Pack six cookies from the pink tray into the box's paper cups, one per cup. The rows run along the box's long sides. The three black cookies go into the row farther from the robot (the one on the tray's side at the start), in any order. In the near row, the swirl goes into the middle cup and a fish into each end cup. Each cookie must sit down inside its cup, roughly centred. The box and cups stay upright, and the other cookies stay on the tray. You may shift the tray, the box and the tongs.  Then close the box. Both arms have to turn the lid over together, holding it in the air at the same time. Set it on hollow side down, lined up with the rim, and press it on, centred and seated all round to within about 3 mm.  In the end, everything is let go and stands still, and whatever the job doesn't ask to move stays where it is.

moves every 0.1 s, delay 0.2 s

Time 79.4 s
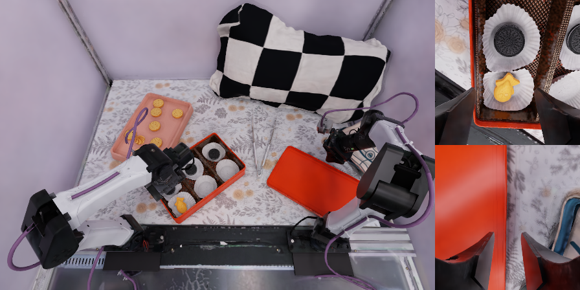C559 R598699350460587528552496585034 L449693323471593522571506570066

L484490547504511498500
L490492542504509497500
L492493544504511497500
L492494546505512497500
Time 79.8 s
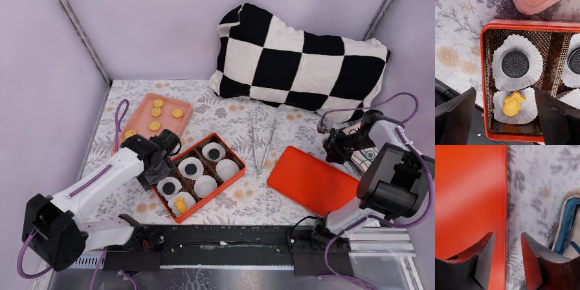C559 R598699350460587528552496585034 L441692331470593522574508566066

L486493552505511497500
L490493546506509497500
L490493548506510497500
L489493550506511497500
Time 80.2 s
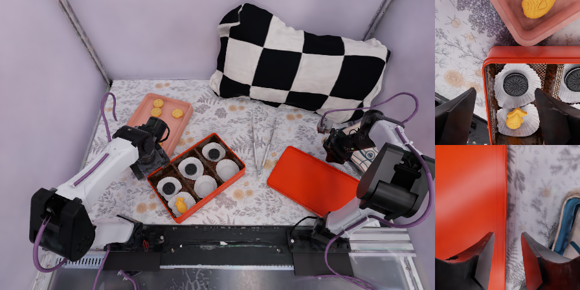C559 R598699350460587528552496585034 L436692338472593522578509562066

L483492556506511497500
L486493549507509498500
L487493549508510498500
L485493550508510498500
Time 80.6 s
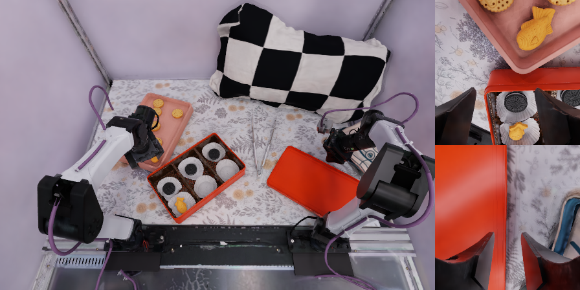C559 R598699350460587528552496585034 L429692349474594522581509558066

L480492557507510498500
L483493551508508498500
L484495551508509498500
L483496550508509498500
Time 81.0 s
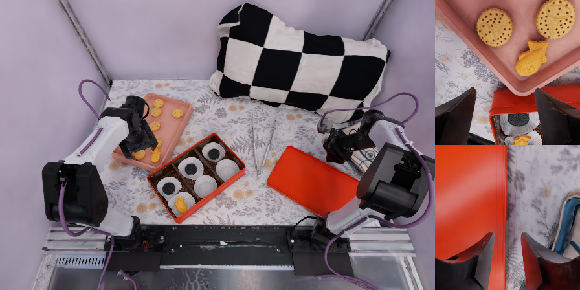C559 R598699350460587528552496585034 L424692358475594523584509554066

L480496554508509499500
L483496549508507499500
L487499543508507499500
L490500538508507499500
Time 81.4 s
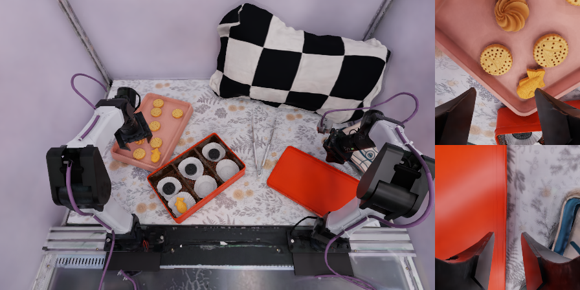C559 R598699350460587528552496585034 L417694368477594524587508549066

L490500537508506499500
L490500536508505499500
L491498534508505499500
L492497533509504499500
